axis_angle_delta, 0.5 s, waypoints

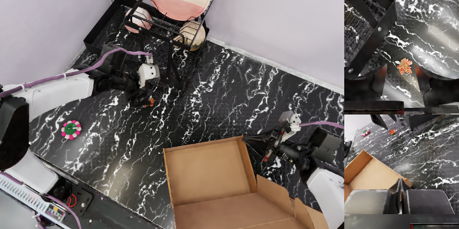R 403 -145 79, 14 97 -20, 92 -20 -34, 0. L 411 216 51, 45 -59 -67, -79 -61 0, 66. Camera 146 -20 750, 31 17 -94, 45 -89 -1

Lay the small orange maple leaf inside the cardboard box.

right position: -0.1 -0.1 -1.4; rotation: -0.67 0.66 -0.34 3.0
left position: -0.7 -0.2 -2.7; rotation: 0.39 0.82 0.41 1.2; gripper: 6.6
